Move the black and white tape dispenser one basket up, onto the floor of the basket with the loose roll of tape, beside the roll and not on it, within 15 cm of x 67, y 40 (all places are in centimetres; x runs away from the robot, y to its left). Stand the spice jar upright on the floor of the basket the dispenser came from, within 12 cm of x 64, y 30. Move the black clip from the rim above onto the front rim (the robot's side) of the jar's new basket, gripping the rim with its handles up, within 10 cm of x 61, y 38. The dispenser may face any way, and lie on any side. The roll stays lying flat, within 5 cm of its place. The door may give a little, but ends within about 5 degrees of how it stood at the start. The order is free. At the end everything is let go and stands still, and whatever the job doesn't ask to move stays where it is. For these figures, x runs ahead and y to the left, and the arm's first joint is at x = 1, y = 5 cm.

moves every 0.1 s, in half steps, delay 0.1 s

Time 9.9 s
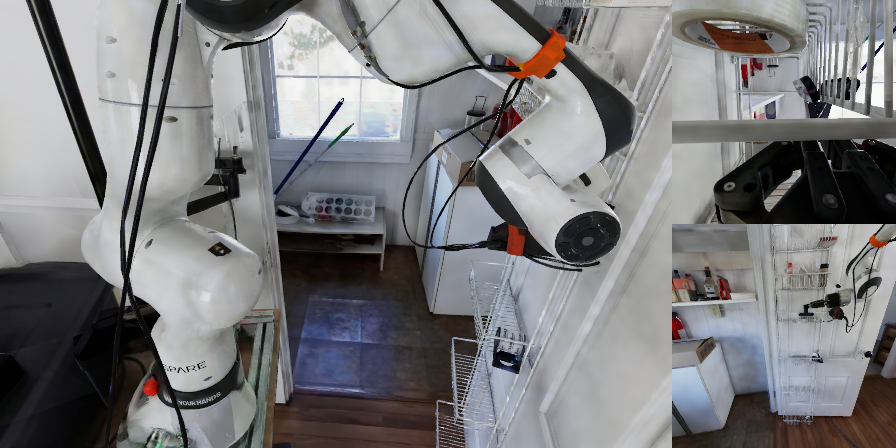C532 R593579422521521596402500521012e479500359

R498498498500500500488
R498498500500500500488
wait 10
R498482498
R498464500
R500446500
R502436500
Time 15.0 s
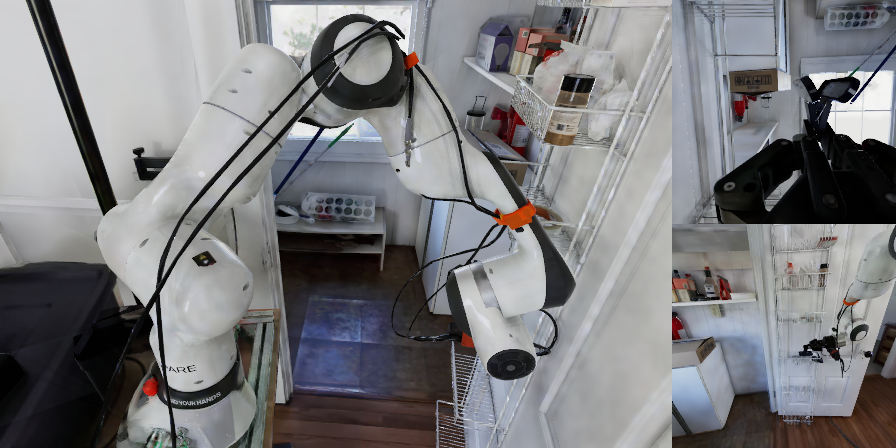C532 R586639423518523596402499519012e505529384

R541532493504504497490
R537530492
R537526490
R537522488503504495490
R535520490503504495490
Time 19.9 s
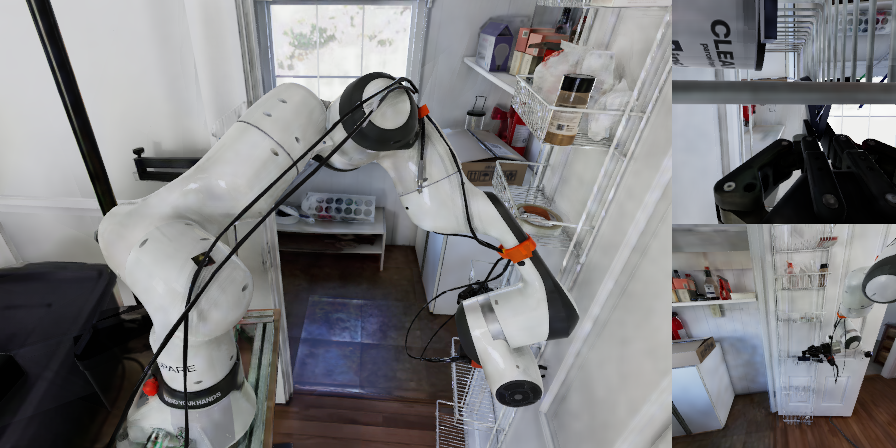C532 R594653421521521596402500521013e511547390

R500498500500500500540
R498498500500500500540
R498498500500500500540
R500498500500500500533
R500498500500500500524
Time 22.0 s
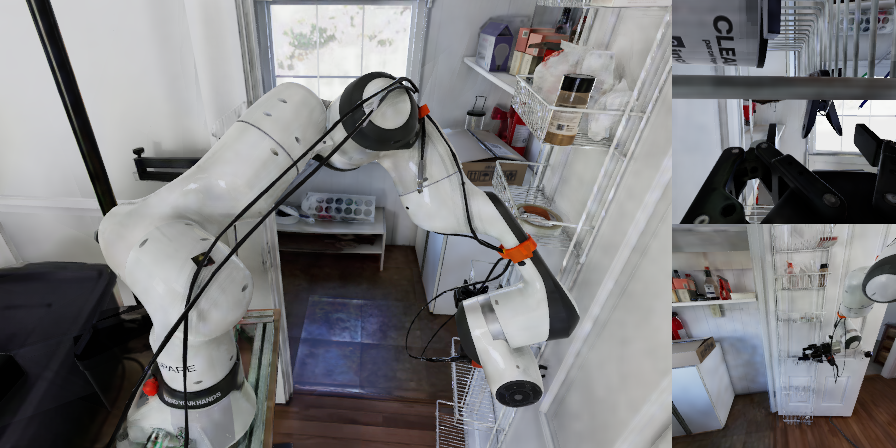C532 R594652420521521596402500522076e512546389

R479470406
R482476424500500500500
R482486424500504500500
R480494424500504500500
R477500419500504500500e511510490
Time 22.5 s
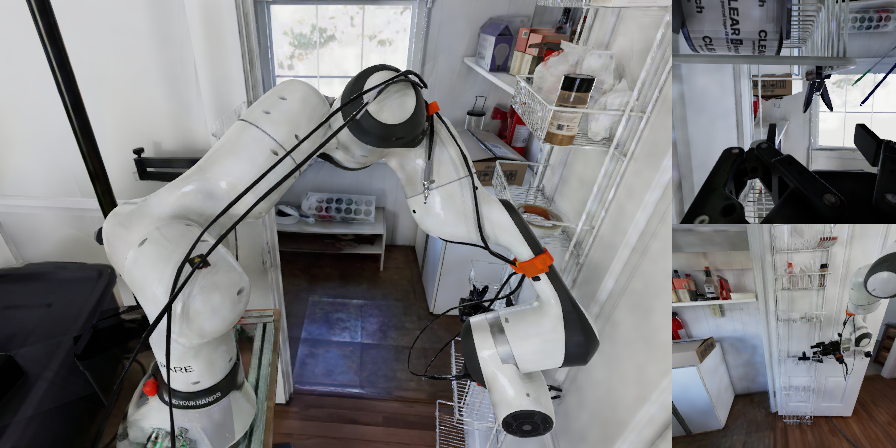C532 R592649405524520595403500524076e514544384

R478500408500506500500e515516490
R480504400500506500500
R480512400498506500500
R489530405500510500500
R496544410502512500500
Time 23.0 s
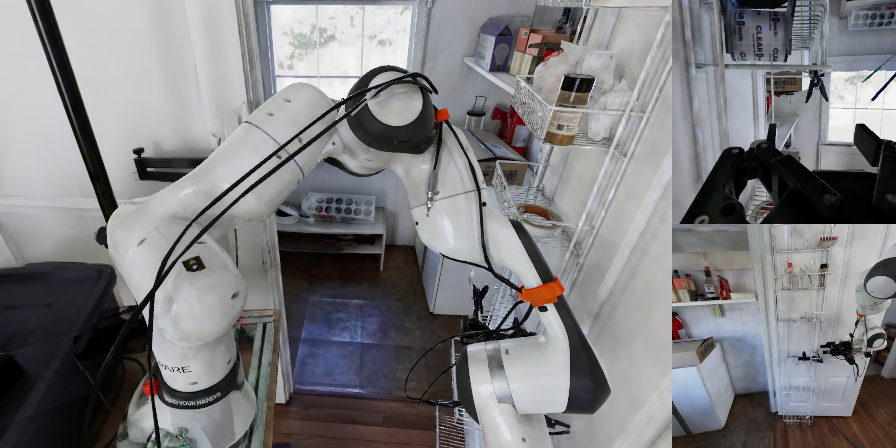C532 R590649388532518593405500532076e517545380

R502550421502514500500
R505544444502510500500e524566500
R514546461504512497500e520570511
R519548477504510497500
R520550483504510497500
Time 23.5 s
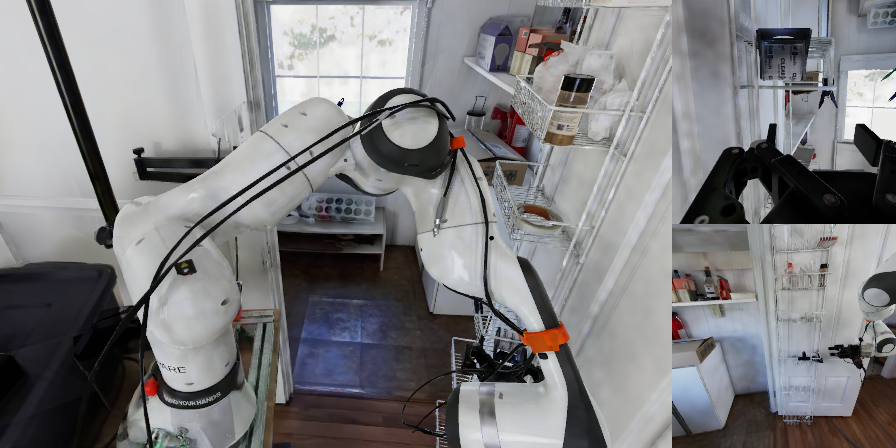C532 R590655377541515590409500541076e522551376

R520546485504508499500
R520538485504506497500e509566517
R522532482502506498500e505564519
R520530485
R517532489500502502500
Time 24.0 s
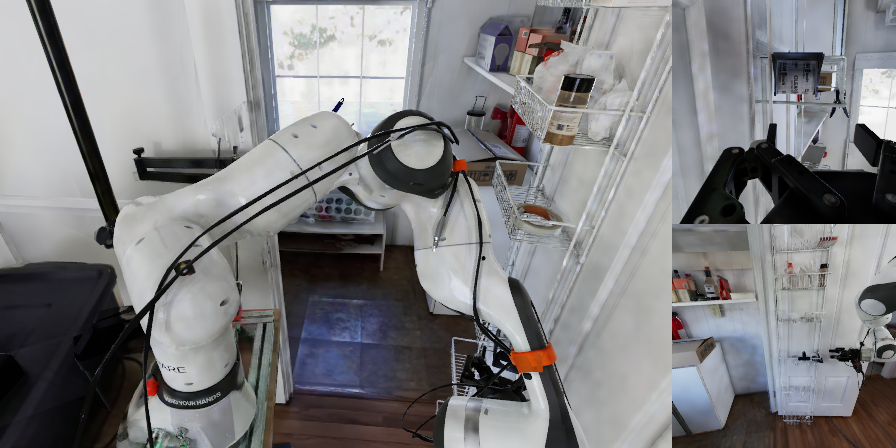C532 R592660374547513587412501547076e523558377

R515528494502502502500
R515526494e498558525
R514522496e498554525
R510520496
R506518499
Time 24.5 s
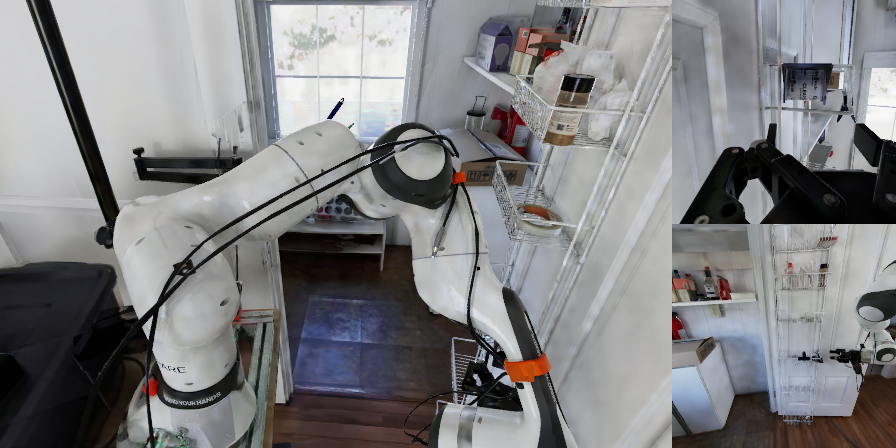C532 R593663372549511586413501550076e524562378

R508512501
R508508501
R506508501
R502508502
R500506500
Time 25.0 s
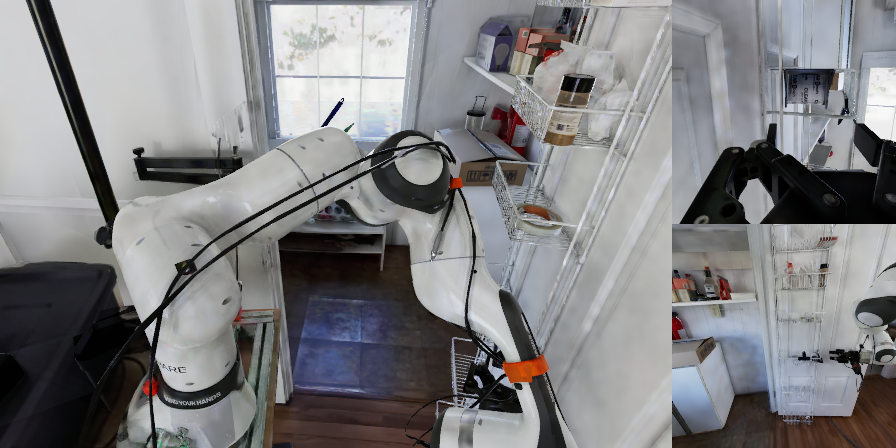C532 R594664373548512587412500548076e524565379

hold
R499500496
R501496496
R502496498
R502496498
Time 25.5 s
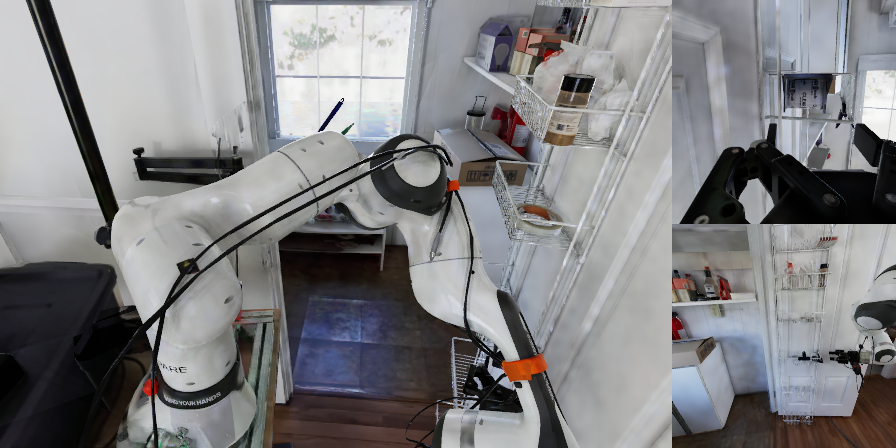C532 R594665373547513587412500547076e523567380

R502496498
R500496500
R500496500
R500496500
R508516511
R514536524
R514538524
R519548531
R523550531e497532509
R522546527e497528509
R522540527
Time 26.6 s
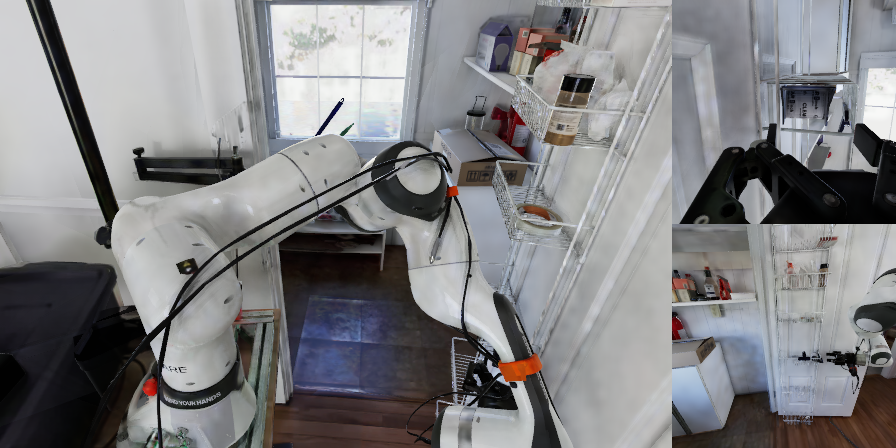C532 R596669378548510587412500548076e523570381

R518534527
R518528527
R516524524
R514524522
R512524522
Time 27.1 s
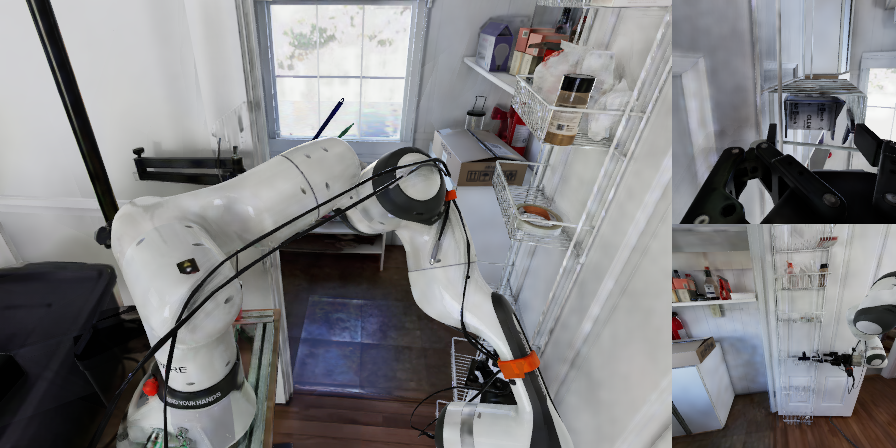C532 R599670381547510588412500548076e523571382

R512524522494502503500
R512522524
R512522522
R509520517
R508518513
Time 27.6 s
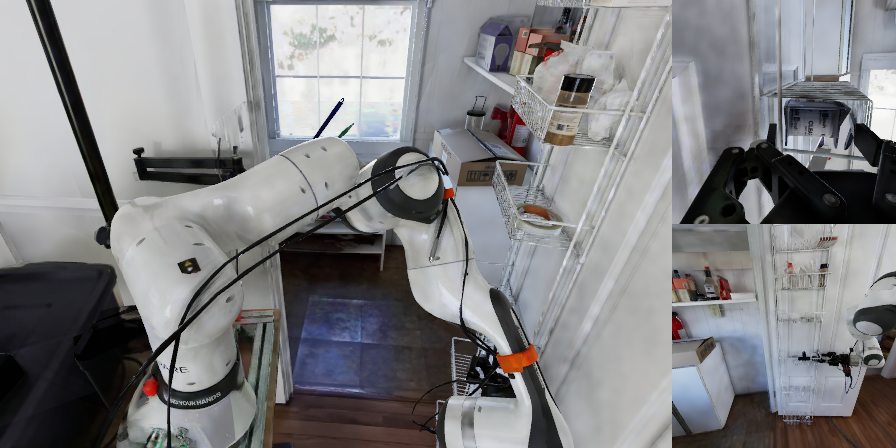C532 R600671384547510587412500548076e522571383

R505518507
R505518507
R505518505
R505518507
R503514508
R501510506
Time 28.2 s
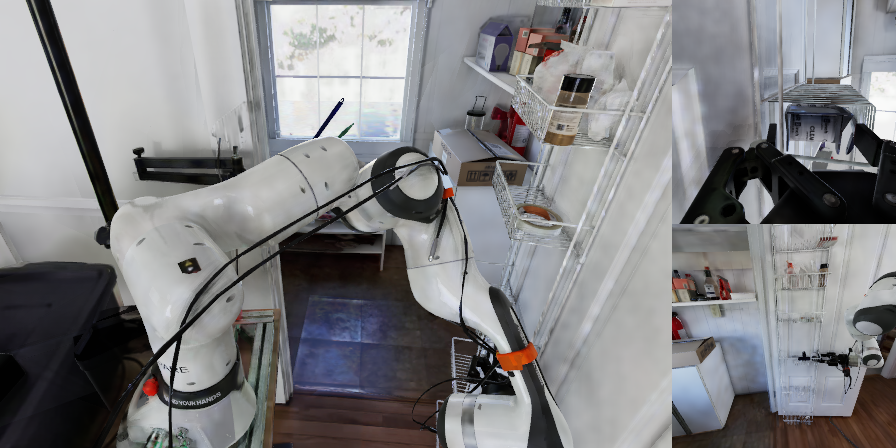C532 R601673385548512587412500548076e522571383

R501504504
hold
hold
hold
hold
R500500498502500500460
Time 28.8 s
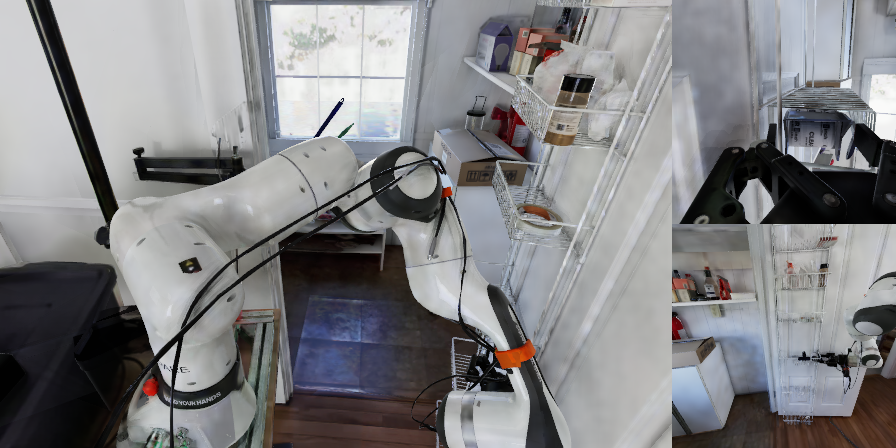C532 R601674386548513587412500548076e522572383

R500500498502500500460
R500500498500500500460
R500500498500500500460
R500500498500500500460
R500500498500500500460
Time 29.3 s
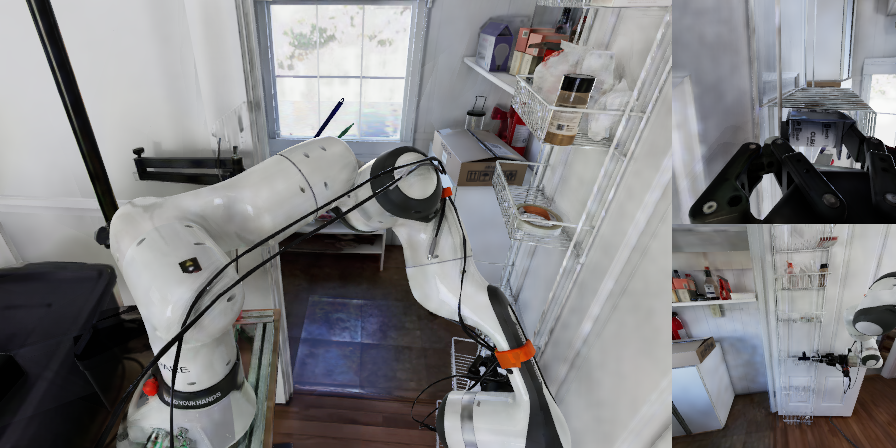C532 R601674385548513587413500548056e522572383

R500500498500500500460
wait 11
R495498493
R489498483
R482498473
R472498464
R467498457
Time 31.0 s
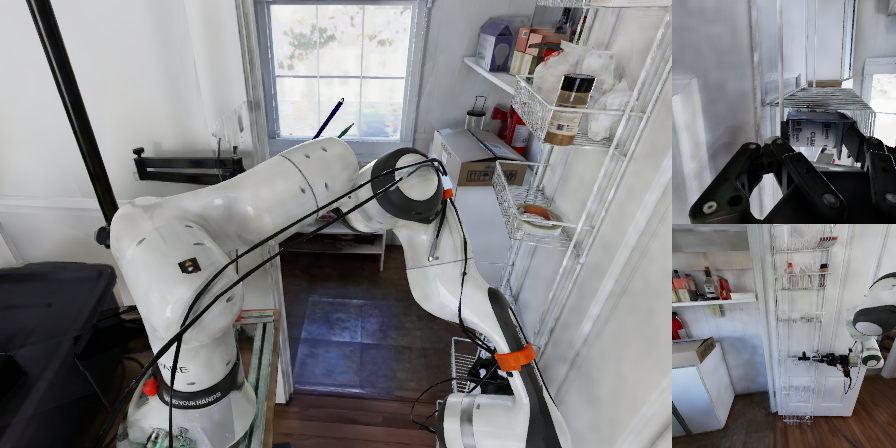C532 R600674383549513586413499549056e522572383

R462498453
R460498452
R458496452
R453490445
R448488439499494496490
